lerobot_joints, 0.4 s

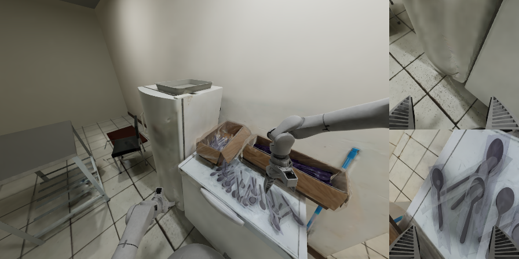R joints 69 -57 -153 -98 -24 44 56, 391 -438 78, -13 -28 -95, 10 95 -30, 119. L joints 68 -1 0 -103 1 55 0, 445 224 -177, 50 0 -87, 0 -100 0, 119. Base. Camera 58 25 663, 86 -1 -52, 0 -100 1
{"right_j1.pos": 68.8, "right_j2.pos": -57.4, "right_j3.pos": -152.9, "right_j4.pos": -97.6, "right_j5.pos": -24.3, "right_j6.pos": 44.4, "right_j7.pos": 55.8, "right_grip.pos": 99, "left_j1.pos": 67.6, "left_j2.pos": -0.7, "left_j3.pos": 0.1, "left_j4.pos": -103.0, "left_j5.pos": 0.6, "left_j6.pos": 55.3, "left_j7.pos": -0.2, "left_grip.pos": 99, "forward.pos": 0.0, "left.pos": 0.0, "turn_left.pos": 0.0}

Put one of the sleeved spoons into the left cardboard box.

{"right_j1.pos": 71.2, "right_j2.pos": -56.4, "right_j3.pos": -155.9, "right_j4.pos": -98.1, "right_j5.pos": -26.4, "right_j6.pos": 48.1, "right_j7.pos": 55.4, "right_grip.pos": 99, "left_j1.pos": 67.6, "left_j2.pos": -0.7, "left_j3.pos": 0.1, "left_j4.pos": -103.0, "left_j5.pos": 0.6, "left_j6.pos": 55.3, "left_j7.pos": -0.2, "left_grip.pos": 99, "forward.pos": -0.1, "left.pos": 0.0, "turn_left.pos": 0.0}
